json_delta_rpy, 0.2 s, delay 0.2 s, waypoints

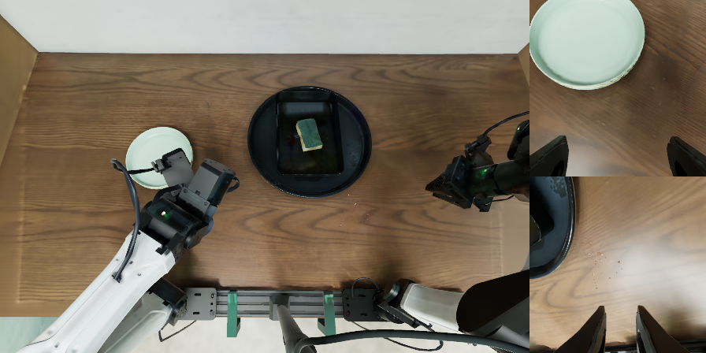R 243 -331 182, 13 30 -94, -50 -80 -33, 19. L 254 209 168, 57 31 -76, 48 -88 0, 60. Camera 63 36 787, 32 0 -95, 1 -100 0

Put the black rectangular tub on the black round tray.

{"right": {"position": {"x": 0.1, "y": 0.0, "z": -0.1}, "rotation": {"roll": -0.1, "pitch": -0.1, "yaw": 0.0}, "grip": 0.22}, "left": {"position": {"x": -18.1, "y": 28.9, "z": 13.0}, "rotation": {"roll": 3.7, "pitch": -5.3, "yaw": 4.3}}}
